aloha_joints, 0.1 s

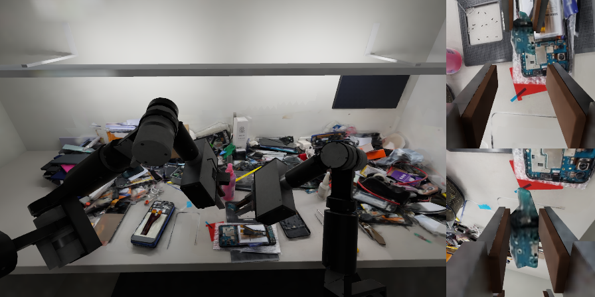R joints 145 -114 -86 -93 17 122 116, 557 -51 112, 25 60 -76, -96 8 -26, 17. L joints -155 -103 151 -97 -50 105 5, 551 3 153, 21 -35 -91, -97 3 -23, 30. Torso joints 474. Base. Camera 127 1 557, 86 -1 -50, -1 -100 0
[-2.699, -1.800, 2.630, -1.694, -0.880, 1.825, 0.090, 0.41, 2.532, -1.989, -1.497, -1.620, 0.300, 2.138, 2.025, 0.23, 0.474, 0.000, 0.000, 0.000]

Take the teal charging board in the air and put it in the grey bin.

[-2.705, -1.809, 2.636, -1.692, -0.879, 1.813, 0.132, 0.40, 2.532, -1.989, -1.497, -1.620, 0.300, 2.138, 2.025, 0.00, 0.474, 0.000, 0.000, 0.000]
